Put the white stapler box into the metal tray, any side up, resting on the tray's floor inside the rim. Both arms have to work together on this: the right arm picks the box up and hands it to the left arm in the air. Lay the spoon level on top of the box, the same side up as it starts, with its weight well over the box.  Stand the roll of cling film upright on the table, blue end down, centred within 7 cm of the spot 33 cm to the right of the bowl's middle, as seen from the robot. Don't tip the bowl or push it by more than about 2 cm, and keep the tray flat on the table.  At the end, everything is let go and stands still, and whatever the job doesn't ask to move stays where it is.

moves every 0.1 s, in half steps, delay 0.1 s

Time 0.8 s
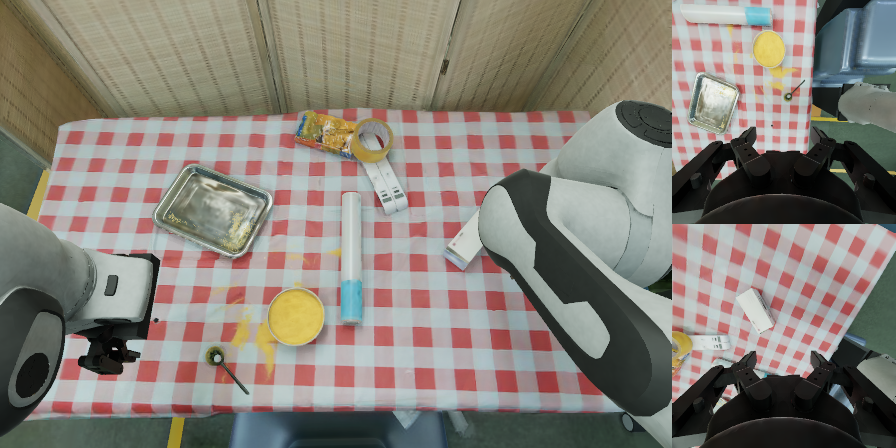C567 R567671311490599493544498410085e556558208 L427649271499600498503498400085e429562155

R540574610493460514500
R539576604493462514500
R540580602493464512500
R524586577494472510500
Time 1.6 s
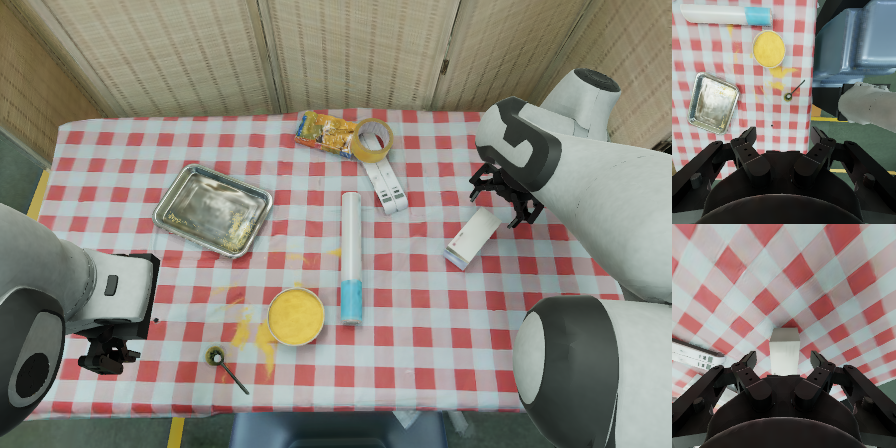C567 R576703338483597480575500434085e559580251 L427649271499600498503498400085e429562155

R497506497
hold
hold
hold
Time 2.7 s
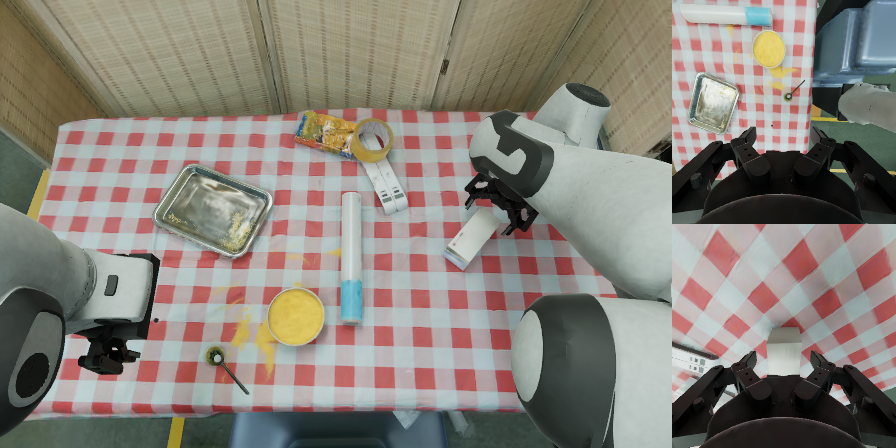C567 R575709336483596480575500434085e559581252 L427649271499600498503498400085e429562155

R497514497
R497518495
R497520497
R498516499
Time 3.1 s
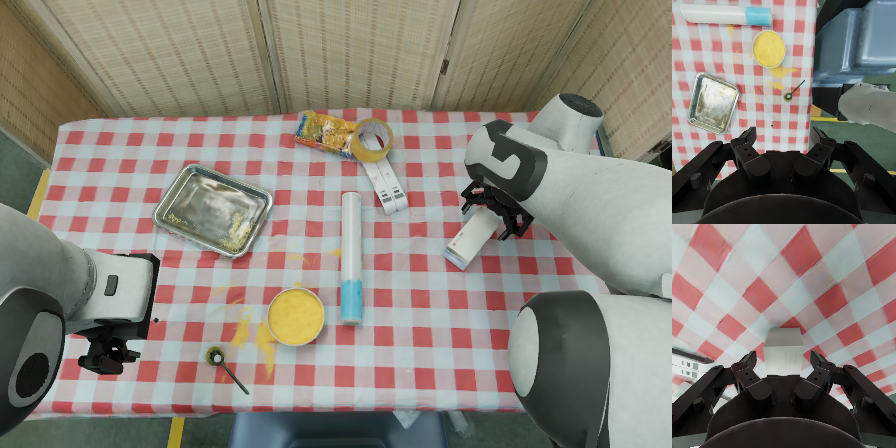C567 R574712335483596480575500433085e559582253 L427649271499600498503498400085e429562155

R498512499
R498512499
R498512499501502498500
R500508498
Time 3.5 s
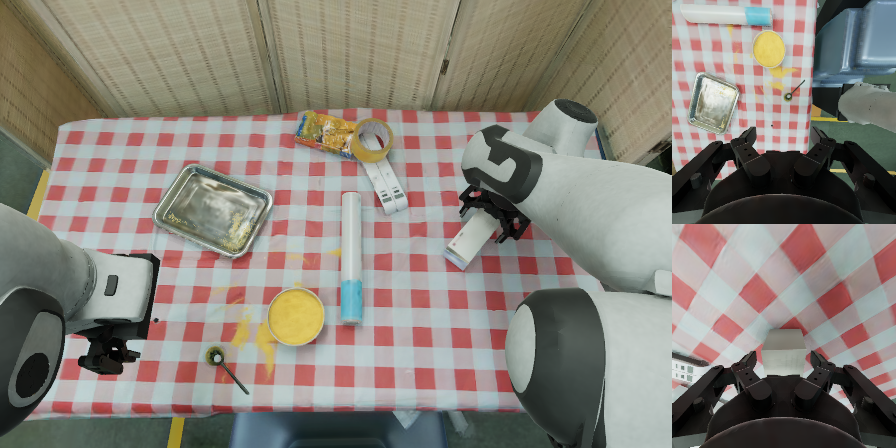C567 R574715334483597481574500433085e559583254 L427649271499600498503498400085e429562155

hold
hold
hold
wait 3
R500500500500500500460
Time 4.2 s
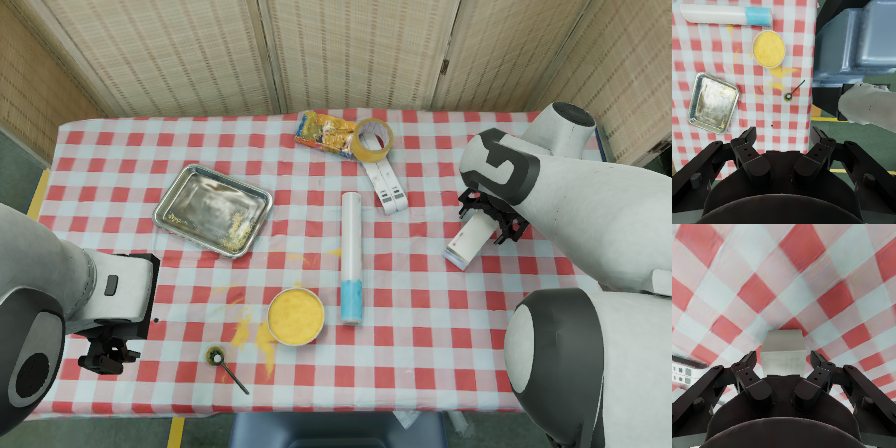C567 R573715334483597481574500433085e559583254 L427649271499600498503498400085e429562155

R500500500500500500460
R500500500500500500460
R500500500500500500460
R500500500500500500460
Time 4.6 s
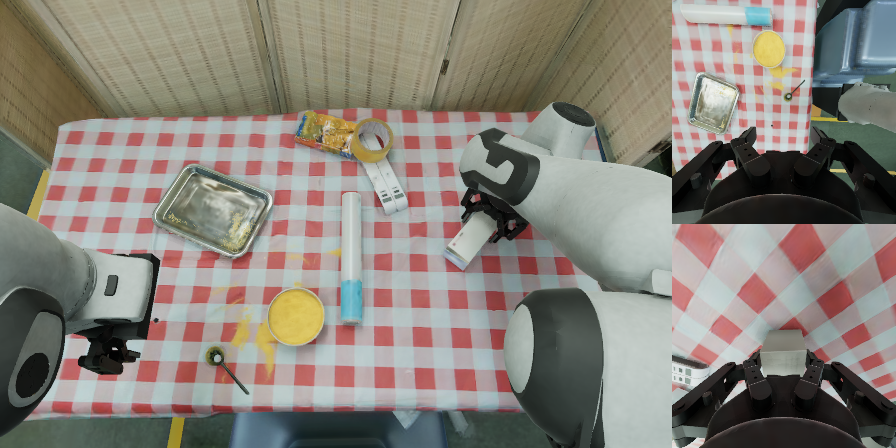C567 R573715334483597481574500433054e559583254 L427649271499600498503498400085e429562155

R500500500500500500460
R498502500500500500460
R498500500500500500460
R498500500500500500460
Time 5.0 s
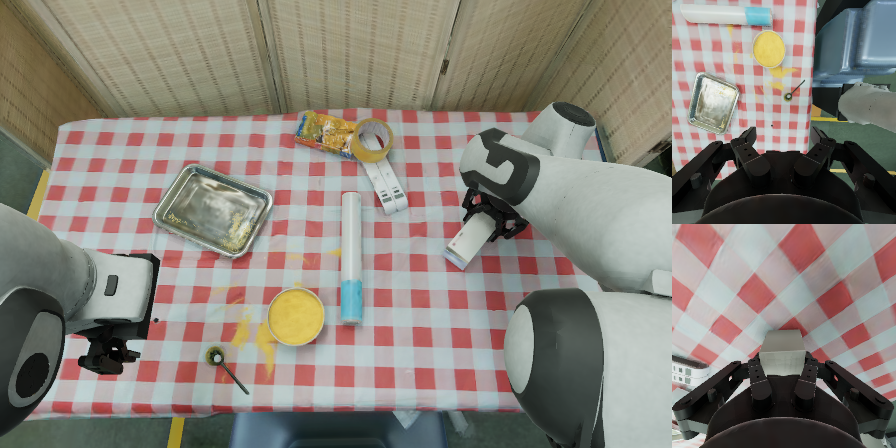C567 R573715334483597481574500433051e558582253 L427649271499600498503498400085e429562155

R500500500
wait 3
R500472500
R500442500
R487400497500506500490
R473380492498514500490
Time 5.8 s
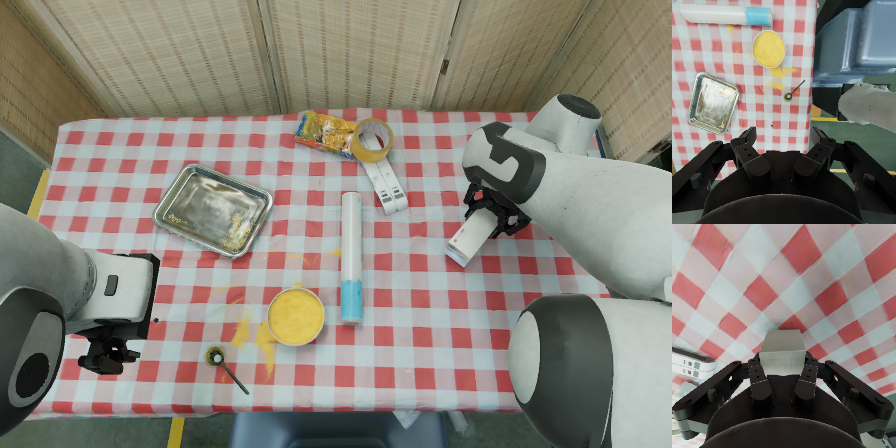C567 R572701334482597482571500430051e557577247 L427649271499600498503498400085e429562155

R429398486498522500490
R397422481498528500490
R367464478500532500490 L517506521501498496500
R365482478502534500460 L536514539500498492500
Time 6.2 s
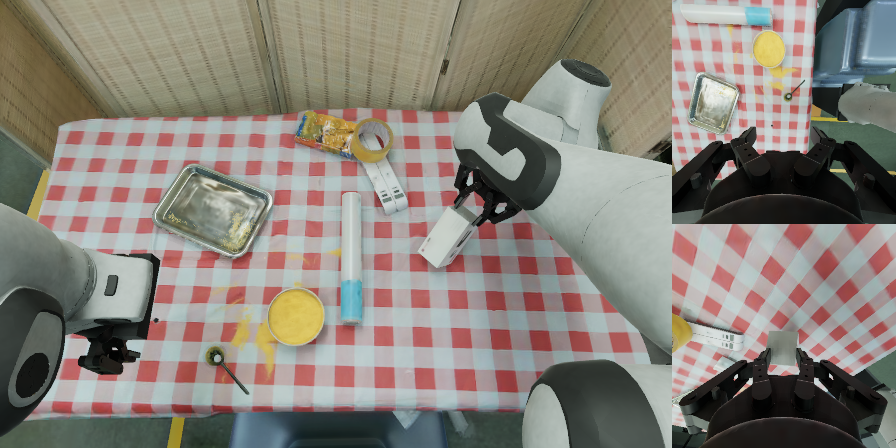C567 R553687332479597485557500418032e553569238 L427649272500600499503499400085e428561159

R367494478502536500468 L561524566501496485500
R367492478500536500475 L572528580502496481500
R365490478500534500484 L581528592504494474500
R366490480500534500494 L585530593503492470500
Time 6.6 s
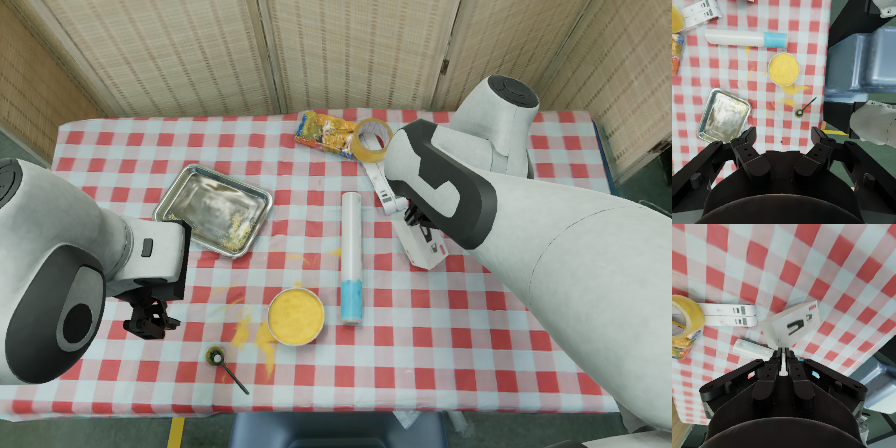C567 R524685327476597491534500406001e547565231 L441655287513599500506500400085e427557174

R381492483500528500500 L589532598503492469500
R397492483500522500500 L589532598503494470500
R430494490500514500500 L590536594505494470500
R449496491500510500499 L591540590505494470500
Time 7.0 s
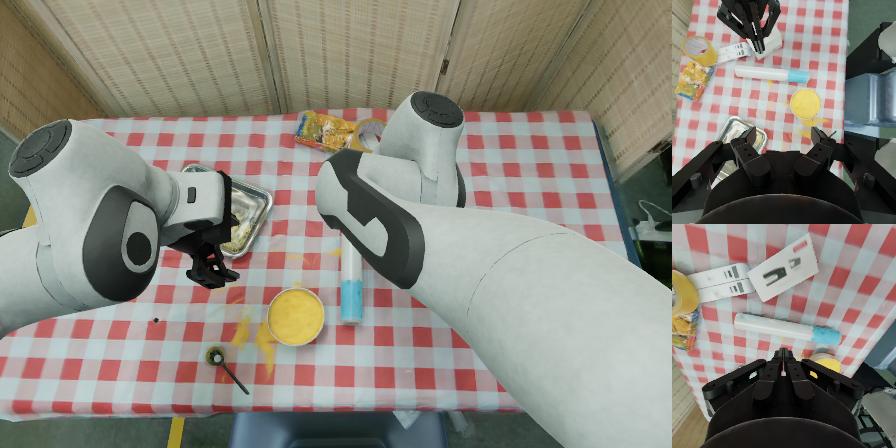C567 R502684324475597495518500402001e542563228 L460661307534594505512501401085e429555196

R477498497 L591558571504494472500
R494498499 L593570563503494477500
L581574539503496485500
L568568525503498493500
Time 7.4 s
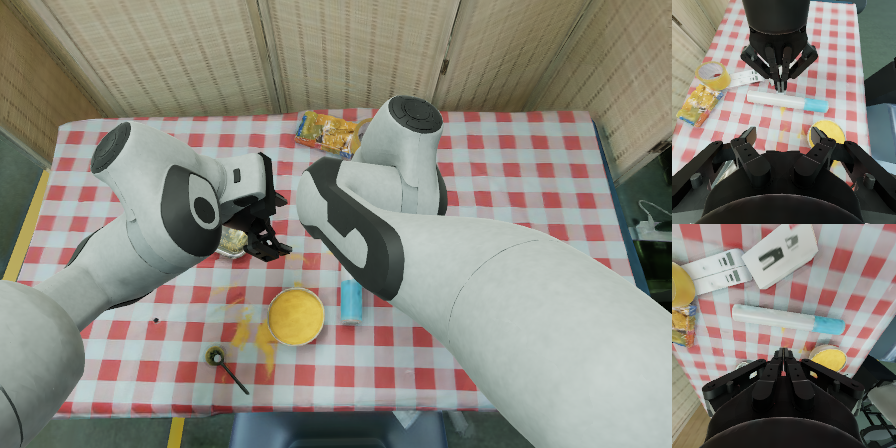C567 R499684323475597496515500401001e541563227 L480677320549587508516500401085e434559215

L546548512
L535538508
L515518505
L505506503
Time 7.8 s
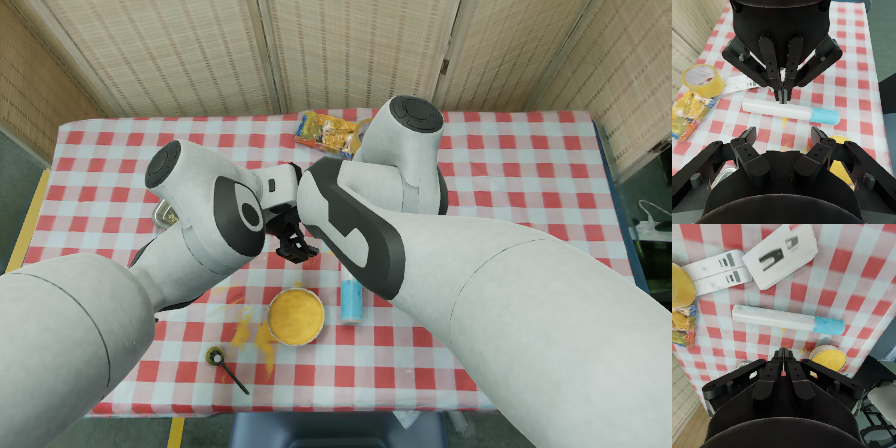C567 R499684323475597496515500401001e541563227 L486684321549587509516501401085e437561222

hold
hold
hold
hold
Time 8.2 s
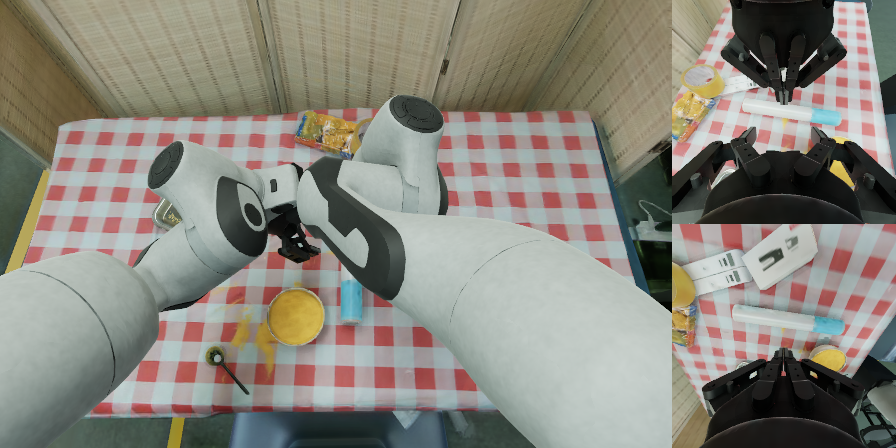C567 R499684323475597496515500401001e542563227 L485683321549587509516501401085e437561222

hold
R520504499500510500540 L488478501
R540506497500520500540 L475458500
R560510494502530500540 L462434497
R562512492502538500540 L457430494
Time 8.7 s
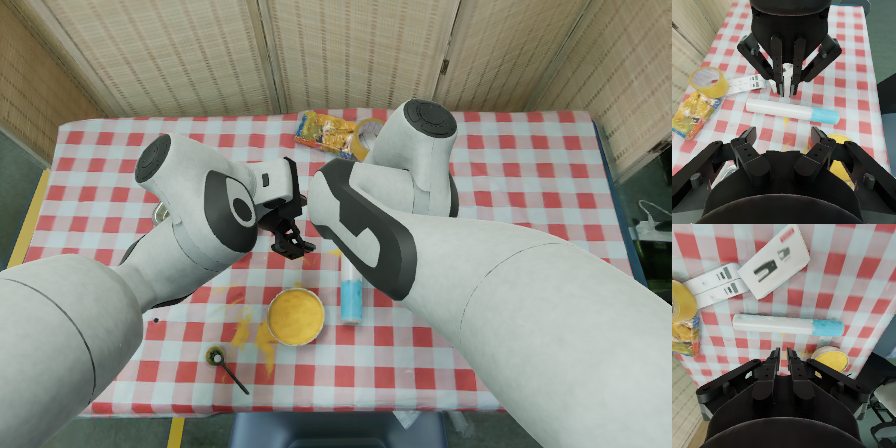C567 R506685323474597499501499400021e543562225 L481675321550586509516501401085e435560218

R562512492501544498540 L468444495
R566514491500548498540 L477460497
R566512493500548500540 L491484498
R564512493502548500537 L498496500
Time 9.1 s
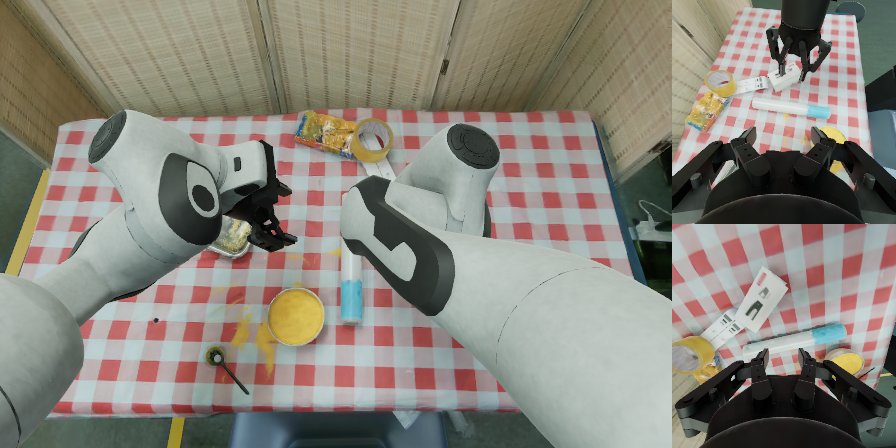C567 R520687322476597507467499406056e546560222 L476666321549586509516501401085e432558212

R562512494502548500529
R562514492501548498520
R564522493500548500511
R565530497500548500500
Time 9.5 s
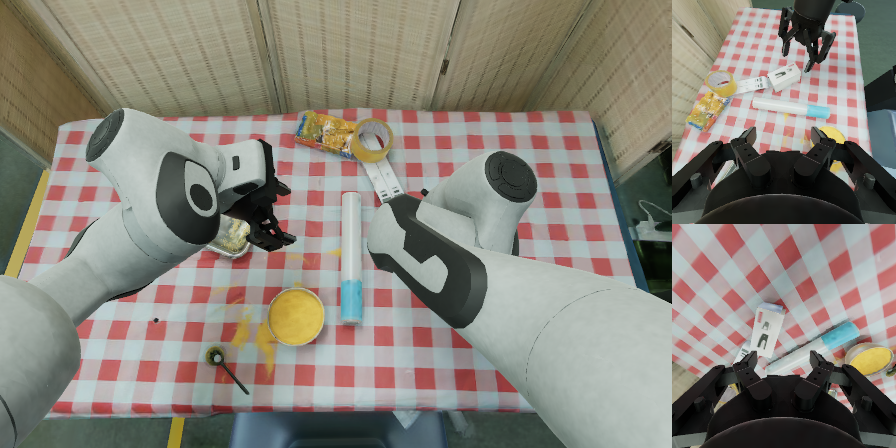C567 R534690320480597516435499424085e548560221 L476666321549587509516501401085e432557212

R548546503500538500500
R533558509501532498500
R509556510501518498500
R496544511
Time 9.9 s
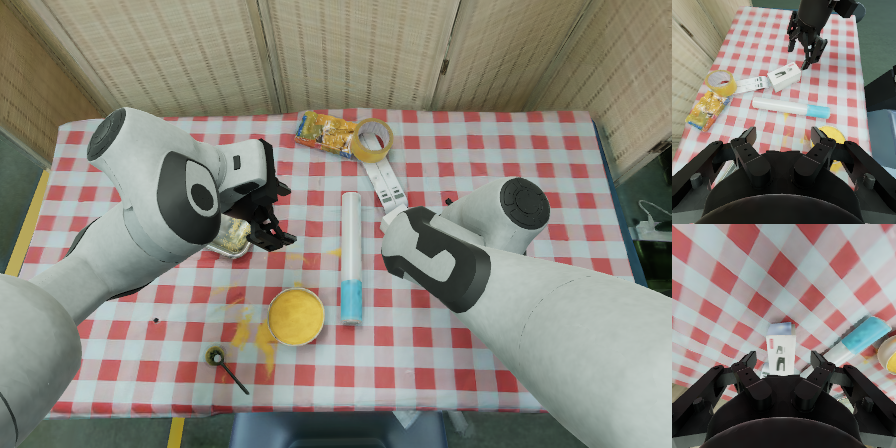C567 R542701321486597520419500441085e547562226 L476667321549587509516501401085e432558212

R492518510
R501504506
hold
hold
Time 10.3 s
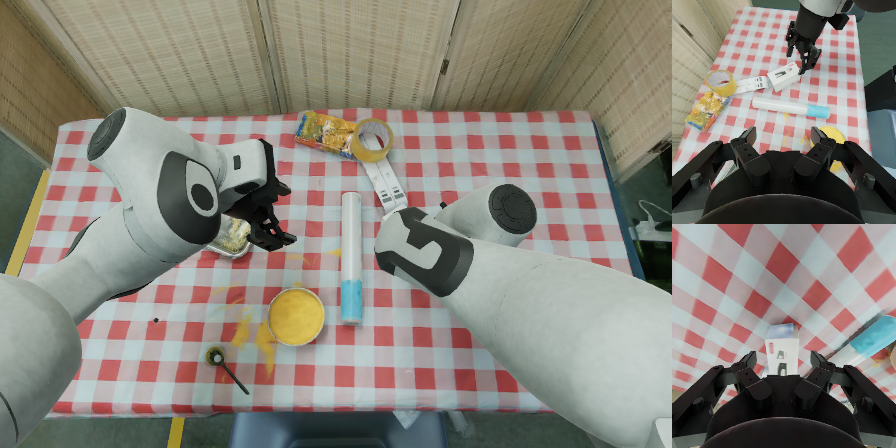C567 R541703322485597521419500441085e546564230 L476667321549587509516501401085e432558212

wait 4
R499520504
R498534509500498500500
R498534511
R498524511
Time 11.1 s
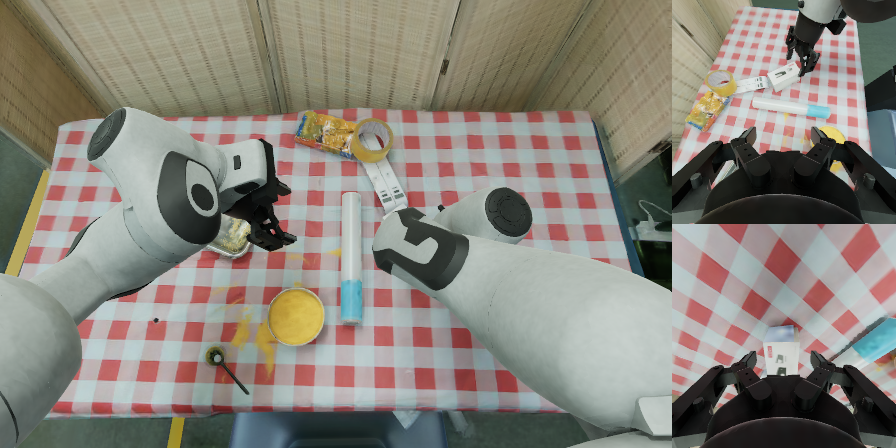C567 R540708323486597520420500440085e546566233 L476667321549587509516501401085e432558212

R496516507
R497522505
R498522509
R498516509
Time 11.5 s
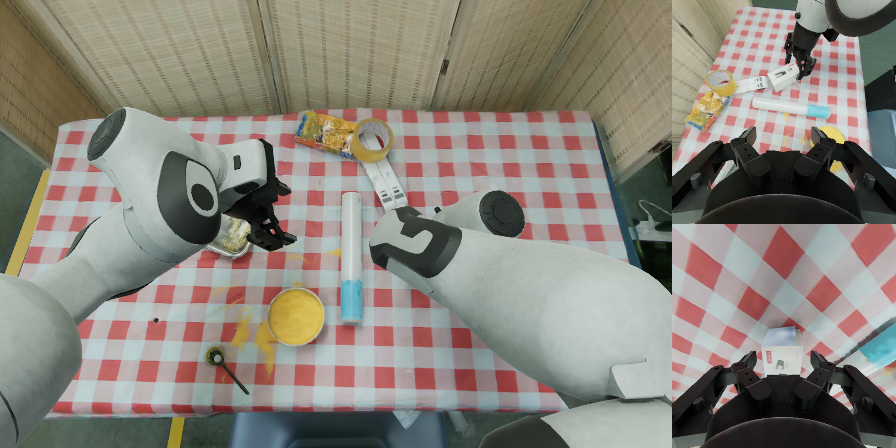C567 R540712324485597520420500440085e545568237 L476667321549587509516501401085e432558212

R497512507
R499516504
R499518506
R499510504
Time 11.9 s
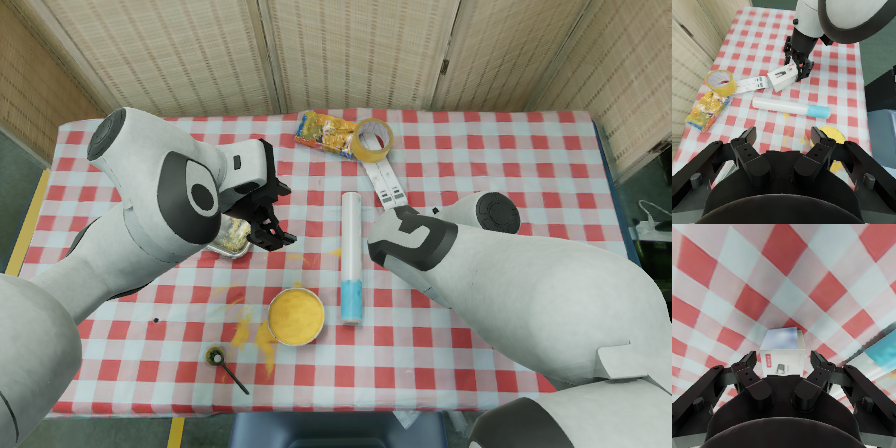C567 R540714324485597520420500440085e545570239 L476667321549587509516501401085e432558212

R499504504
hold
hold
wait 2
R500500500500498500460
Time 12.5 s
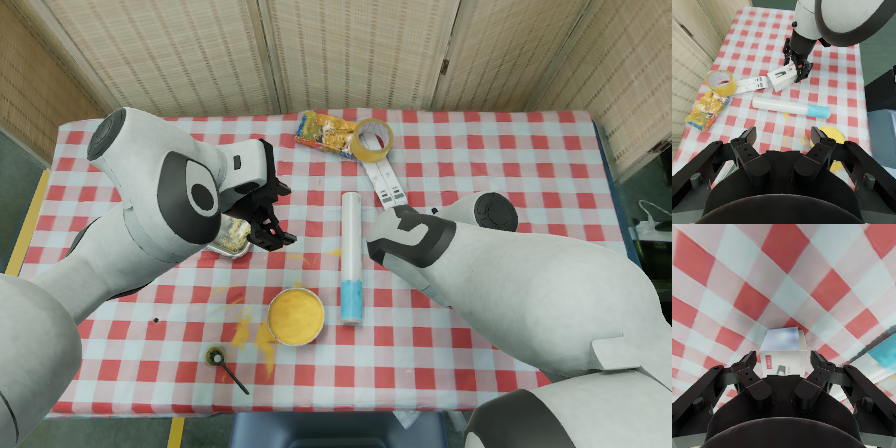C567 R539715325485597520420500440085e545570240 L476667321549587509516501401085e432558212

R500500500500498500460
R500502500500500500460
R500500500500500500460
R500500500500500500460
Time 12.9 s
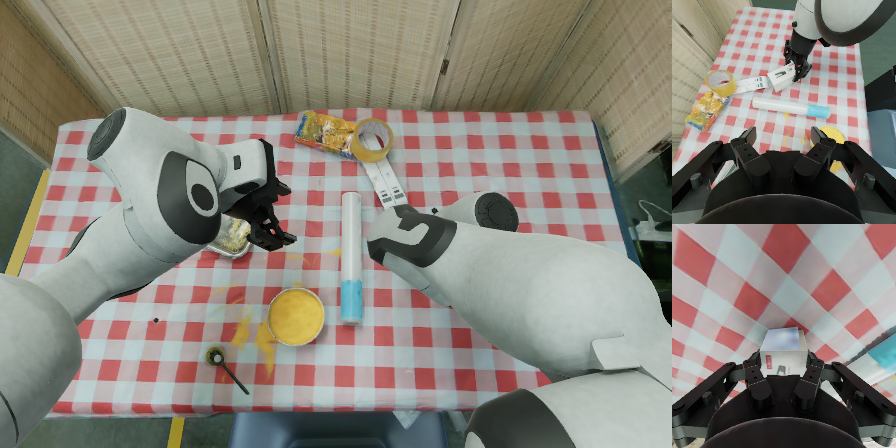C567 R539715325485597520420500440055e545570240 L476667321549587509516501401085e432558212

R500502500500500500460
R502502500500500500460
R502502500500500500460
R502502500500500500460
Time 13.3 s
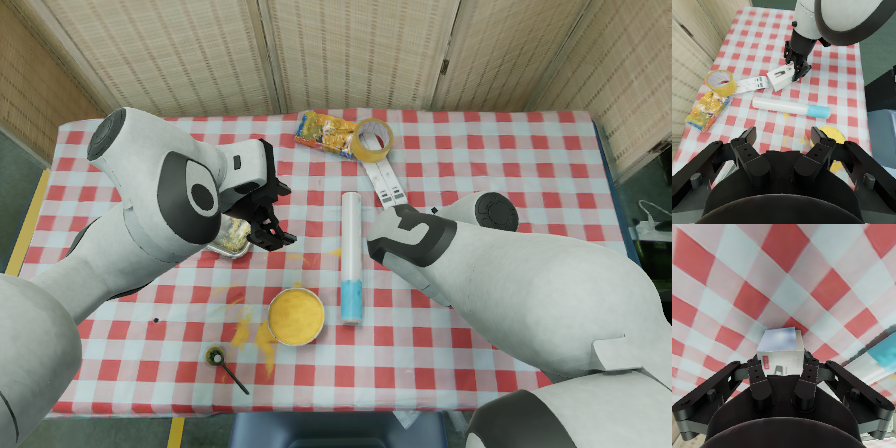C567 R539715325485597520420500440053e545570239 L476667321549587509516501401085e432558212

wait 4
R500478500
R500454500
R491414498500492500490
R482394494500484500490
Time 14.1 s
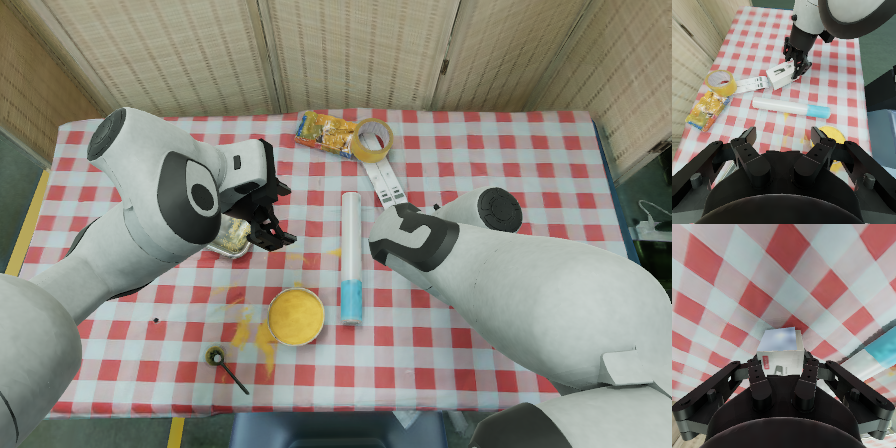C567 R539707325485597520422501438053e545567234 L476667321549587509516501401085e432558212

R453396491498470500490
R428410490498460500490
R399438491498454500490
R391458491500452500490
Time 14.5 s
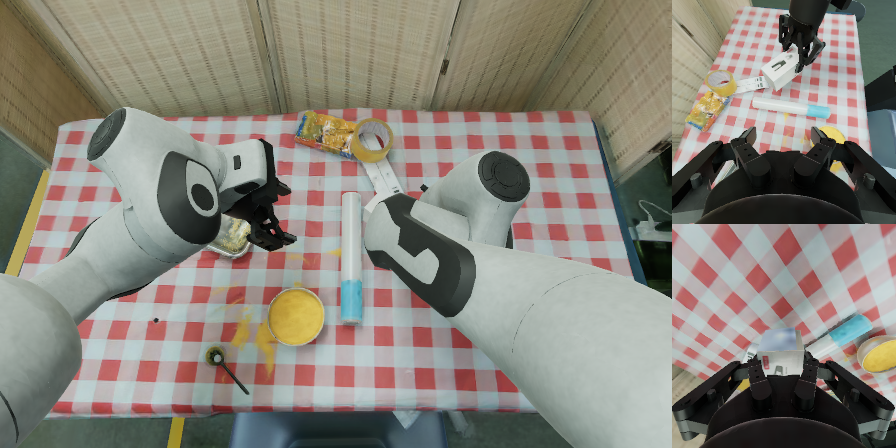C567 R525688324480597515442500418053e546561223 L476667321549587509516501401085e432558212

R387478490500452500490
R388482493500454500490
R402486494498464500490
R417488495498472500490
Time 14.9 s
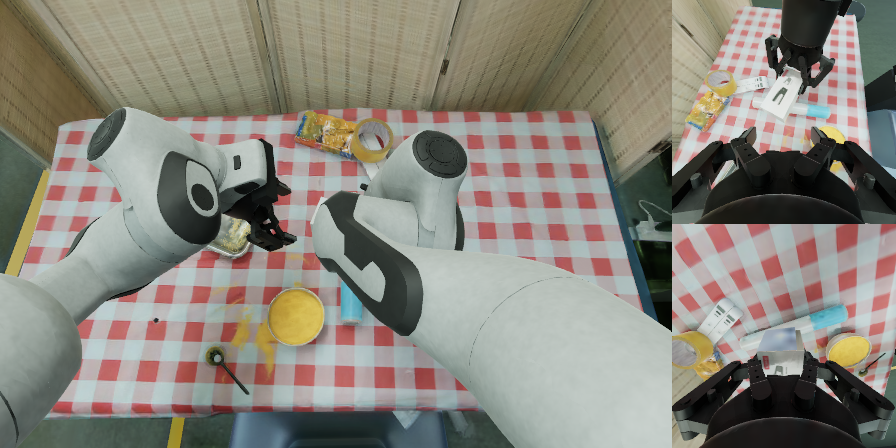C567 R502685321476597507472500404052e543561222 L476667321549587509516501401085e432558212

R441490495500480500490 L479498507500512500500
R454490496500486500490 L460496515500524500500
R479492499500494500490 L458516522498538499500
R494494501 L474538522498546499500
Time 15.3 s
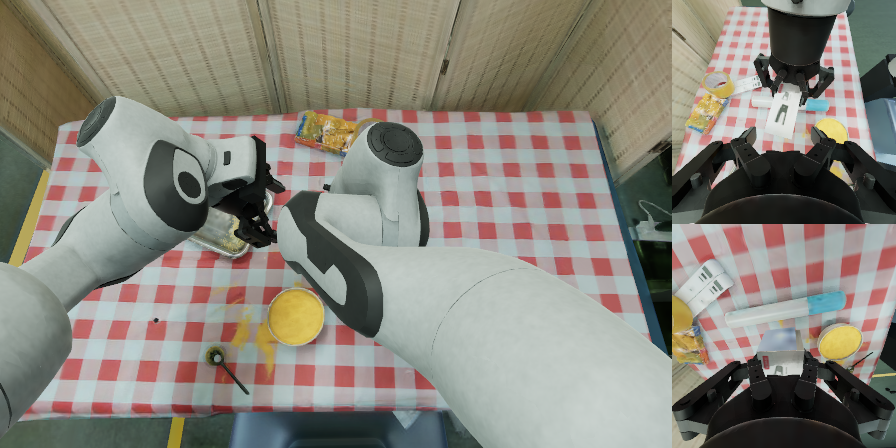C567 R492684321475597504483500401053e540562224 L469667323550587501500501400085e432559217

R502494501 L521566510498534500500
R500496500 L548574501500518500500
R500496498 L553556490502506500500
R500494498 L539540493
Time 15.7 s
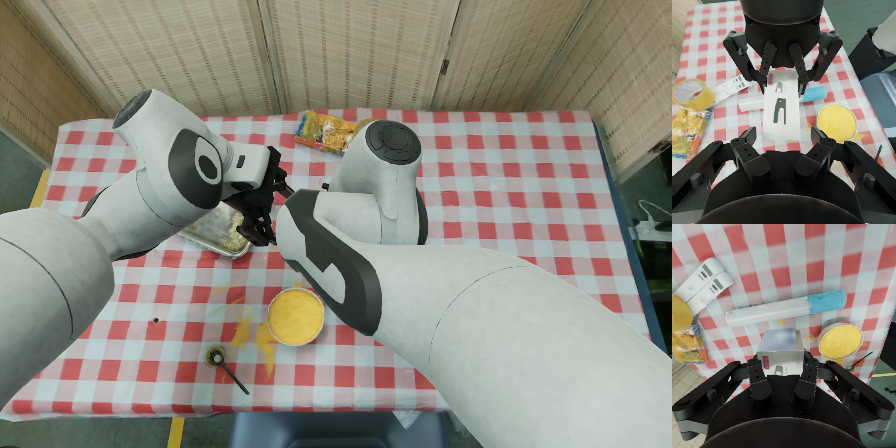C567 R492684321475597504482500402053e540562224 L477682323549587492483500401085e434564228

R500494498 L513514501
R500496498
hold
hold
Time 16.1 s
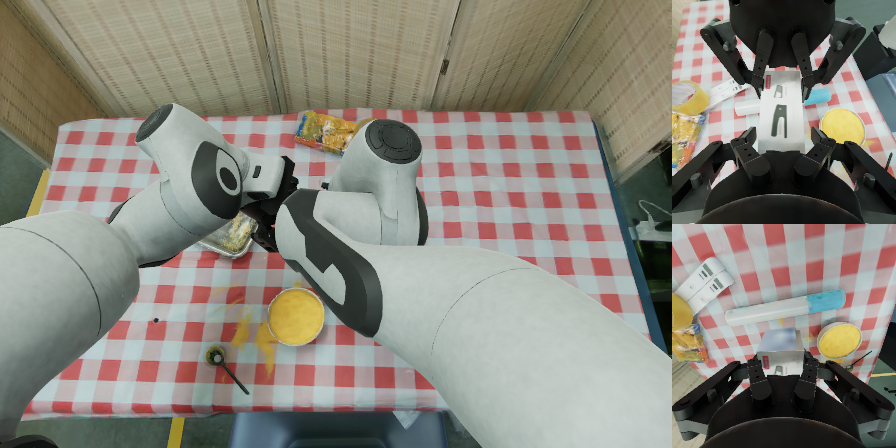C567 R492684321475597504483500402053e540562224 L478683323549587492484501401085e435565229

hold
hold
L500500500500500500460
L500500500500500500460
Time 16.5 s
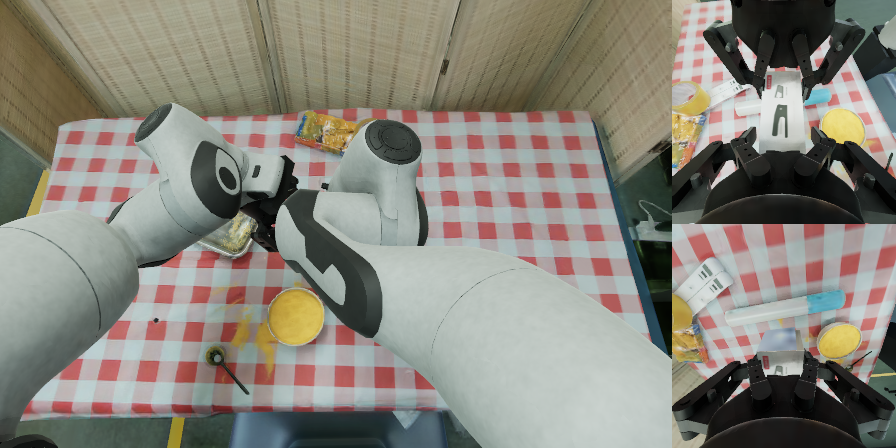C567 R492684321475597504482500402053e540562224 L478683323549587492484501401077e435565229

L500500500500500500460
L500500500500500500460
L500500500500500500460
L500500500500500500460
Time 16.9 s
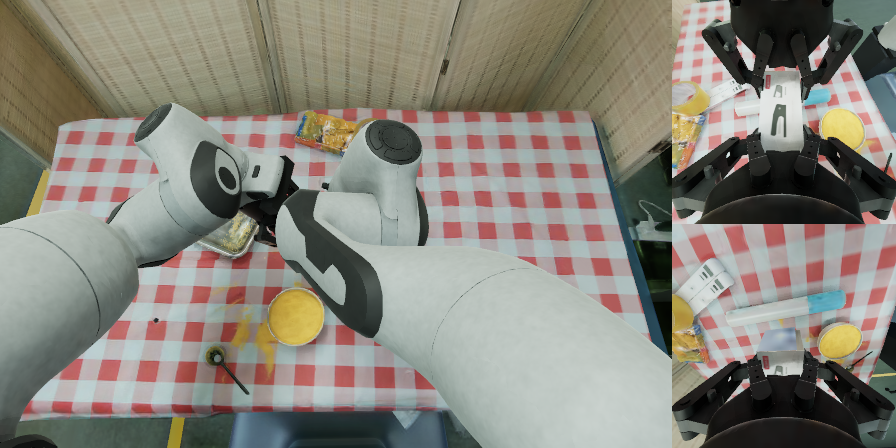C567 R492684321475597505483500402053e540562224 L478683323549587492484500401053e435565229

L500500500500500500460
L500500500500500500460
L500500500500500500460
hold
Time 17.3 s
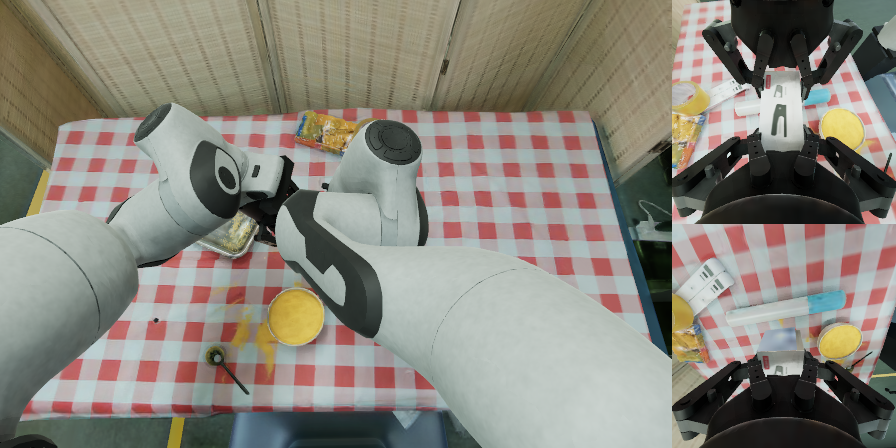C567 R492684321475597504482500402052e540562224 L478683323549587492484500401053e435565229

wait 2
R500500500500500500528
R500500500500500500528
R500500500500500500528
R503500503502500500521 L500500500
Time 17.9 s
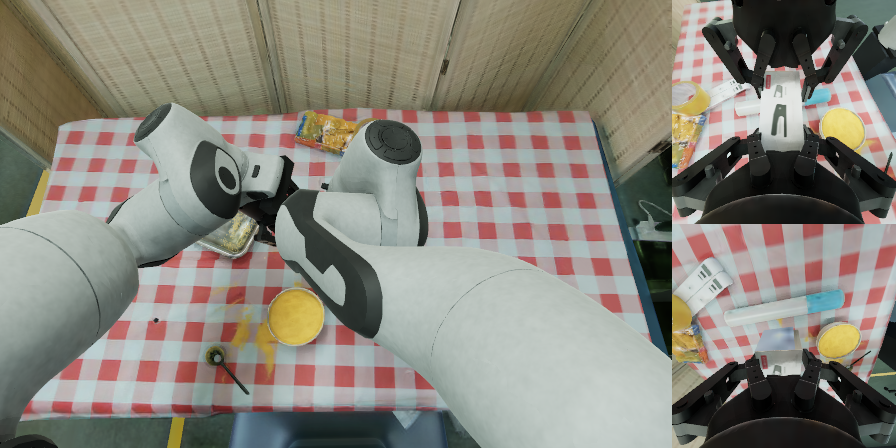C567 R492683320475597504482499402068e541562223 L478683323549587492483501401053e435565229

R531500499502500500513
R558496493 L498500500
R572496493495514495500 L478500503
R561500496488526491500 L459500508
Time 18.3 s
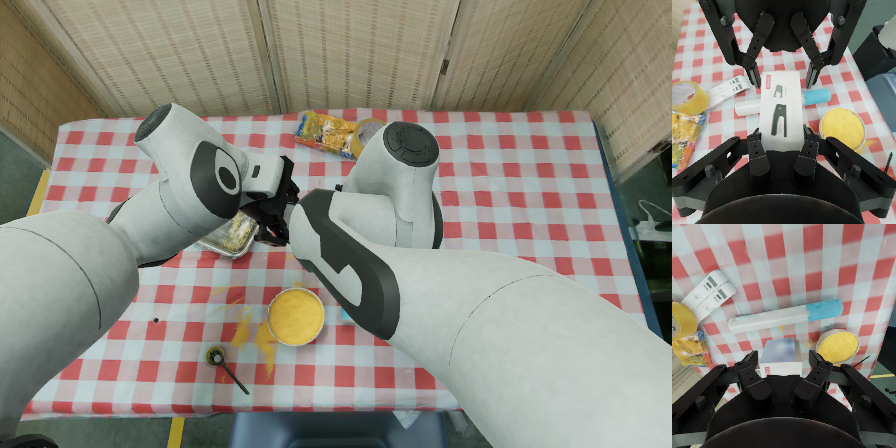C567 R502683320476597504478499403080e542561222 L477683323549587492484500401053e435565230

R535514508482538484500 L432500516500502500490
R520524516479546480500 L421502521500504500490
R505526521479546480500 L411504533500508500490
R497524521479546480500 L402508539500512500490
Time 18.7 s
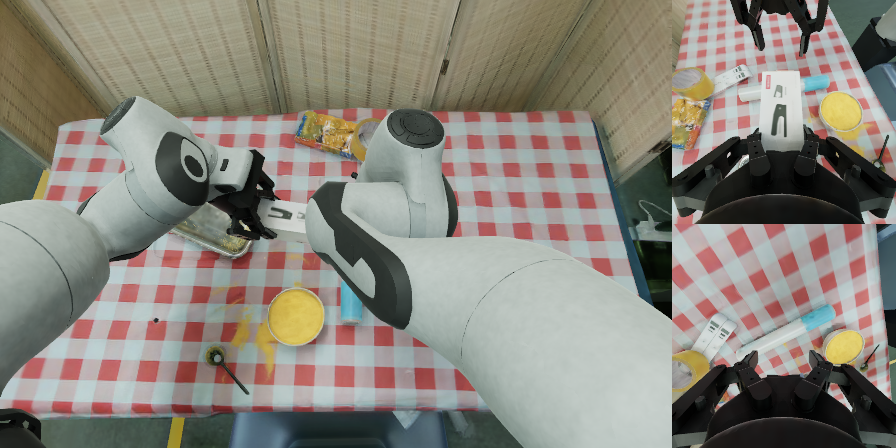C567 R507687321488599495448489415080e541563226 L461684327549587492482501402053e431567233

R494520520479546480500 L400508548498514500490
R494522520479546480500 L403510549498514500490
R492524518479546482500 L405510551498514500490
R493524516479548480500 L406510553500514500490
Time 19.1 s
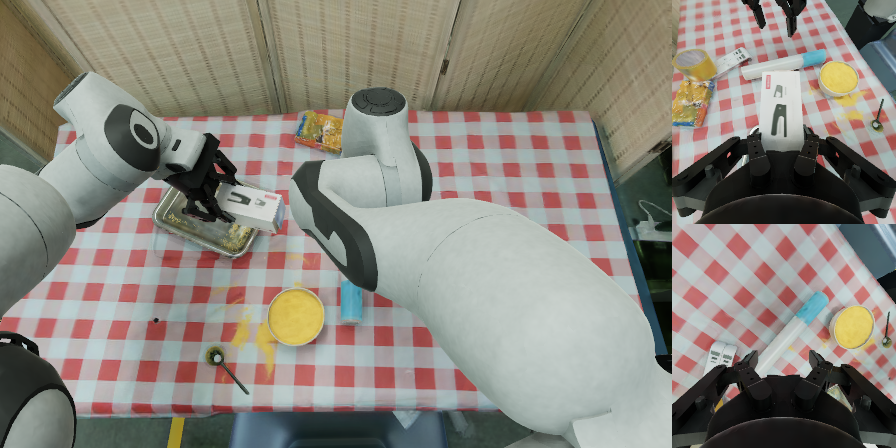C567 R505691324497598482420487441080e536569235 L441686337548587487472501404053e425574243

R493524512479546480500 L405514551500514500490
R493526512479546480500 L405520551498514500490
R494530508479546482500 L422544543498514500490
R495532505479546482500 L433562540498512500490
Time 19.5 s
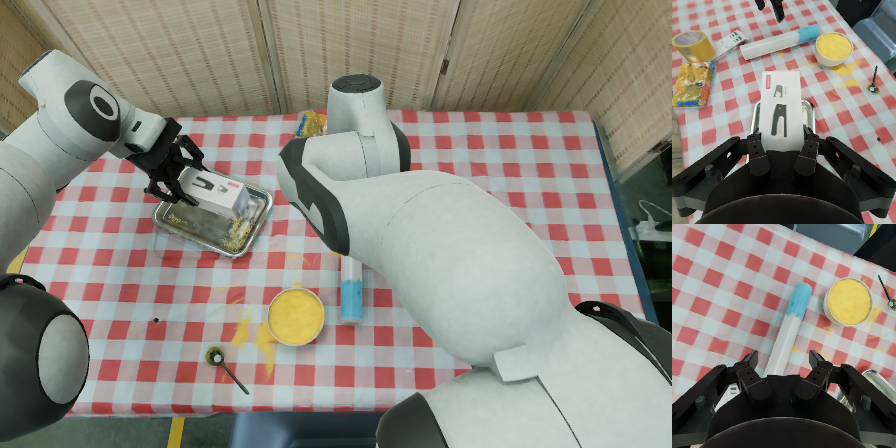C567 R503697325501594467403493475080e531578244 L421691347547587482463501407053e419585253

R496530499482542484500 L464572523500508500490
R495530497484536485500 L484566510
R498534490492518494500 L499546502
R501542485 L500536502
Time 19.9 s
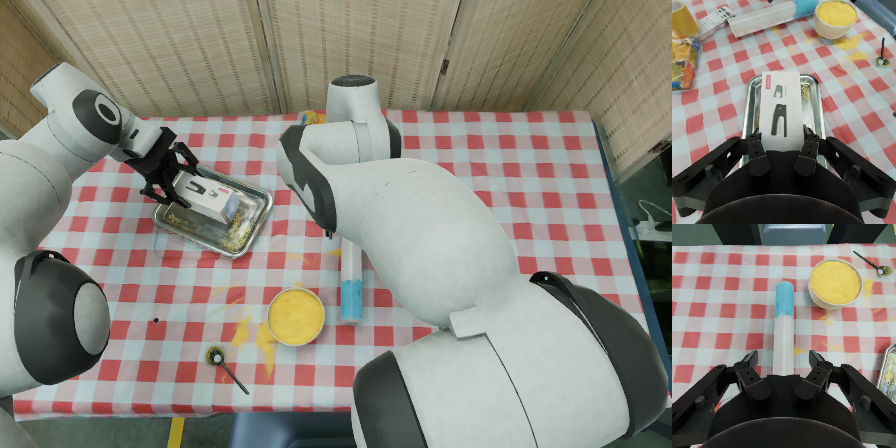C567 R503704324500590457400500500080e528584250 L416705350546587480460500408053e416595260

R502526489 L499516502
R500510498 L499504502
R499496506 L499496502
hold
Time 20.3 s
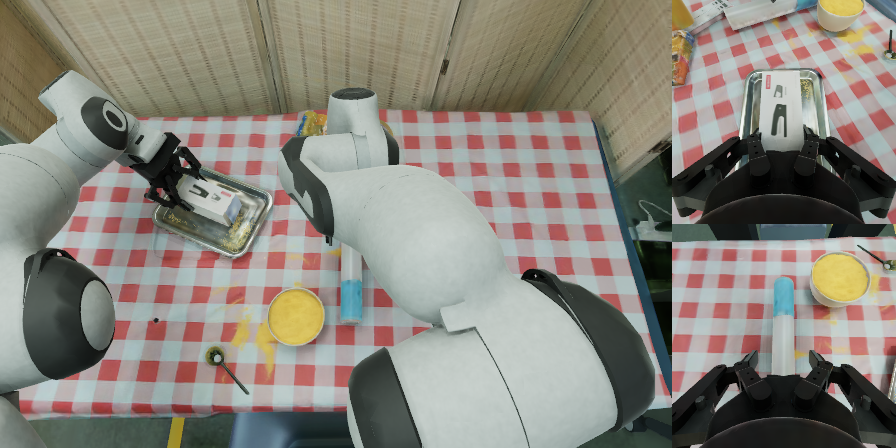C567 R502707323500590457400500499080e527585251 L416707351546587481460501408053e416597261

hold
hold
hold
hold
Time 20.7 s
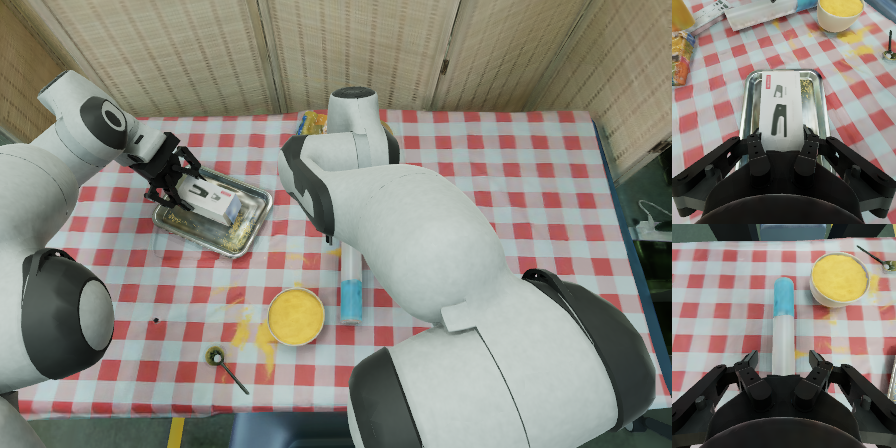C567 R503707323500590457400500500080e527586251 L416707351546587481460501408053e415597261

hold
R500506498500502500490
R501512496500502500490
R501512496500500500492
R499510496
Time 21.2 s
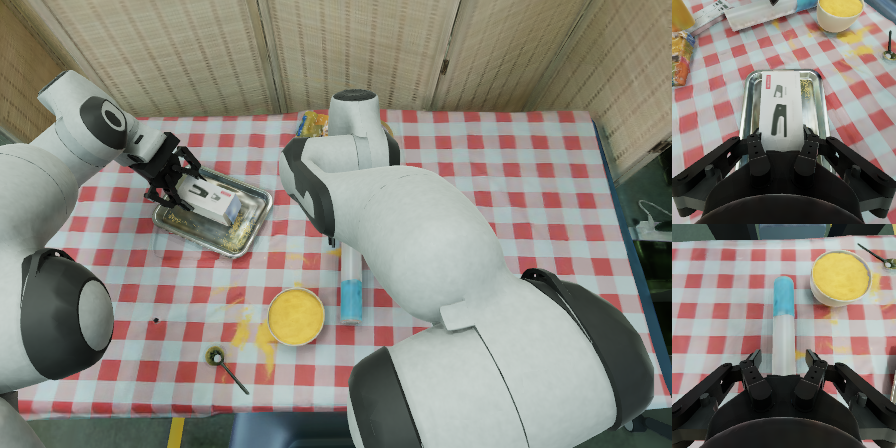C567 R503709322500590457400500500070e527586251 L416707350546587481460501408053e415597261

R499510494
R499508494
R499510496 L500508500
R497510497 L500514500
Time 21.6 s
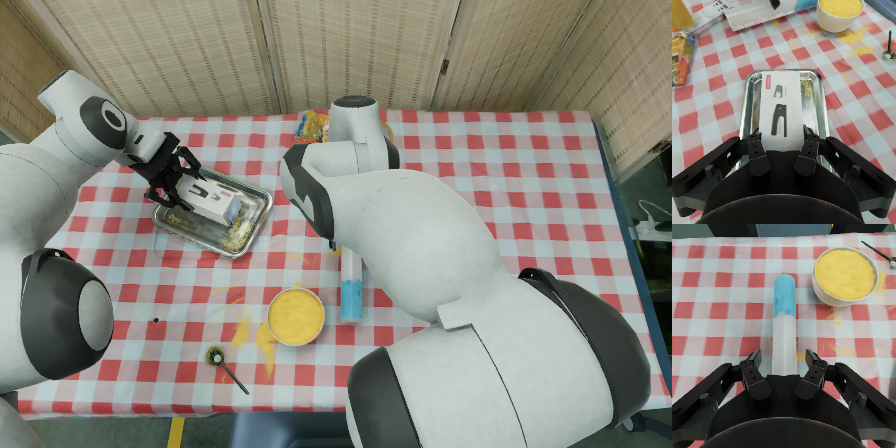C567 R503711321500590457400500500070e527586251 L416707350546587481460501408053e415597261

R499510496 L500514500
R499512494 L500512502
R499510496 L500512502
R499508496 L500512502
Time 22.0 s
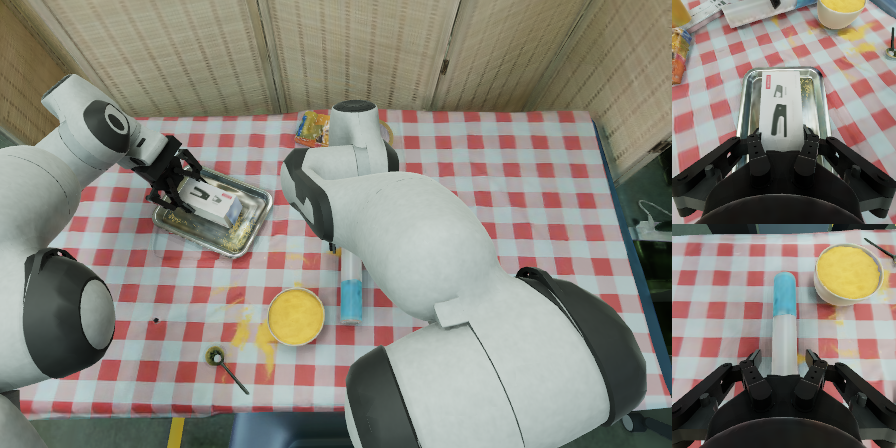C567 R503713320500590457400500500070e527587251 L416710350546587481460501408053e415598261

R499510496 L500516502
R497512495 L501514504
R497510495 L499512504
R499512494 L499512504
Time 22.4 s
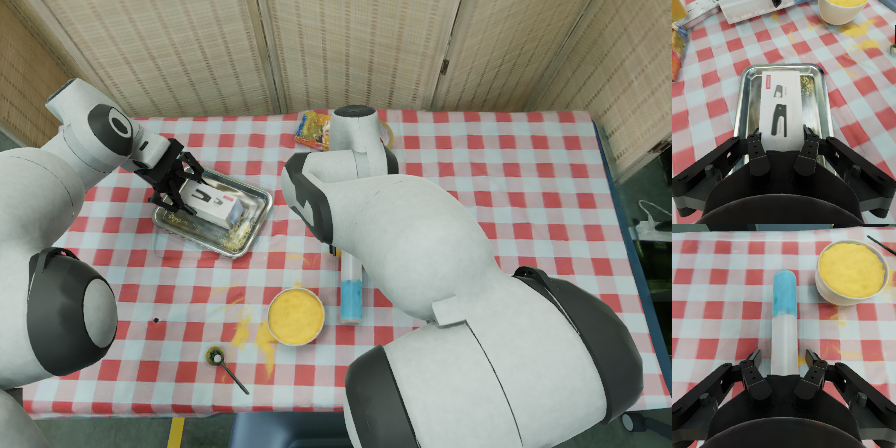C567 R503715319500590457400500500070e526587252 L416713350546587480460500408053e415599262

R499510494 L500510502
R499510496 L500506502
R498504499 L501508504
L501510504
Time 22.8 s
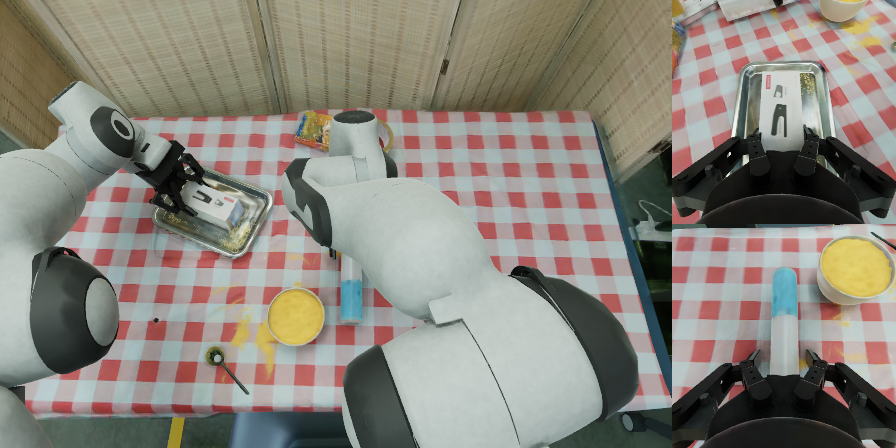C567 R503717319500590457400500500070e526587252 L416714350546587480460500408053e415600262

L501514504
L500516502
R500500500 L500500500
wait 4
R500500500500500500460 L500502500500500500525
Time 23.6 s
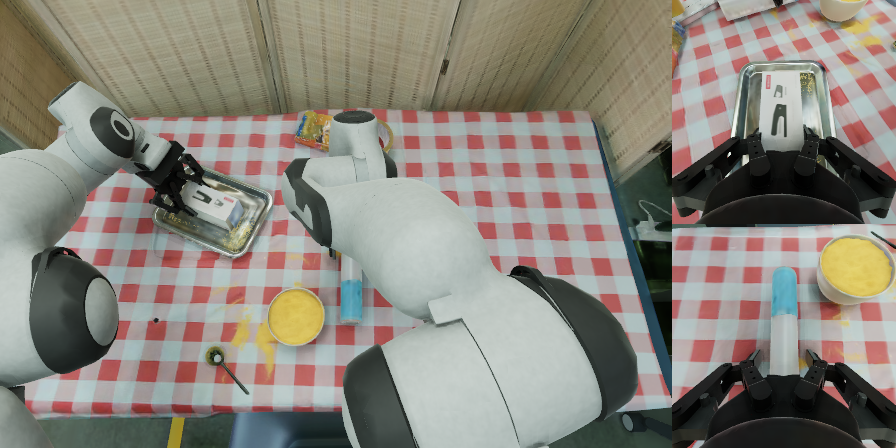C567 R503717319500590457400500500070e526587252 L416714350546587480460501408053e415600262

R500500500500500500460 L500502500500500500525
R500500500500500500460 L500502500500500500525
R500500500500500500460 L500502500500500500519
R500500500500500500460 L500500500500500500510
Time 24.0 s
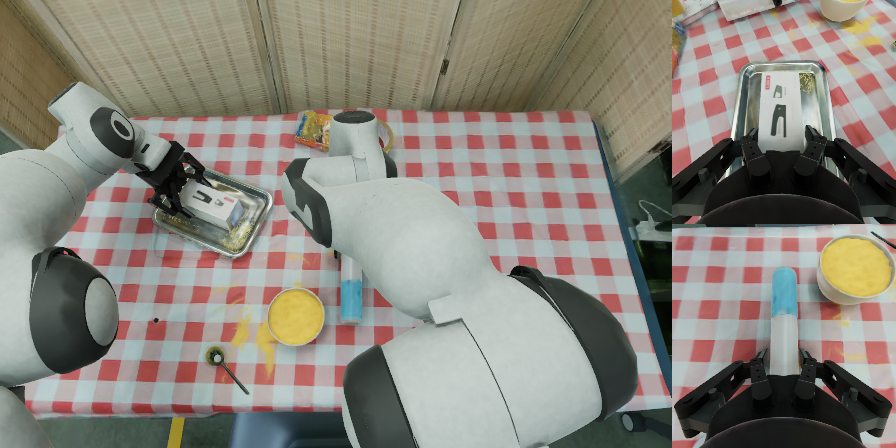C567 R503717319500590457400500500041e526587252 L416714350546587481460501408076e415600262

R500500500500500500460
R500500500500500500460
R500500500500500500460
hold
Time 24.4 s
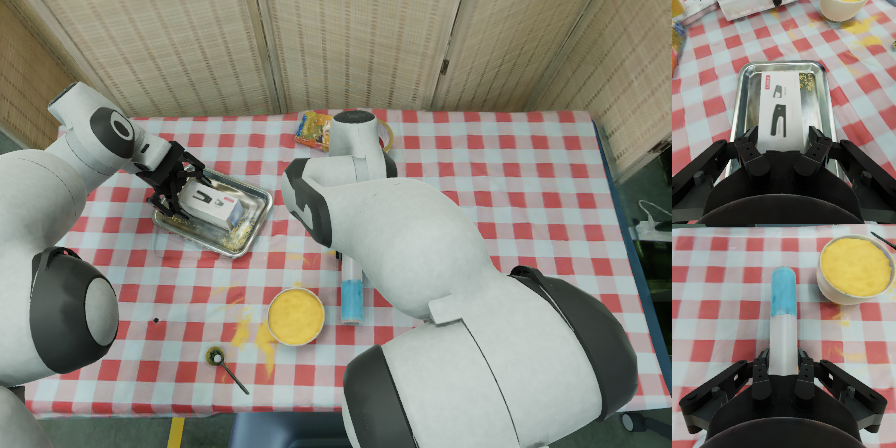C567 R503717319500590457400500500041e526586251 L416714350546587481460501408078e415599262

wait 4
R500472500 L497478503
R500444500 L495456503
R500404500512490509490 L493424497
R502390500524482517490 L492412492
R510394489533476525490 L499418459501504504500
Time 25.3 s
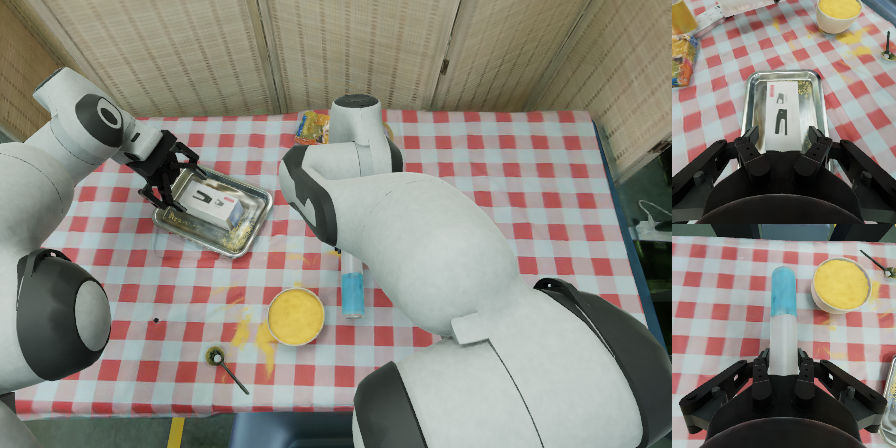C567 R502700320496594465400493493041e531578243 L415701350546587481460501408078e416592258

R513404487535472527490 L508428428501508506500
R525420484537472528490 L523464396504510507500
R534426478538472530490 L528492391504510509500
R546440469536472531490 L531516386504512509500
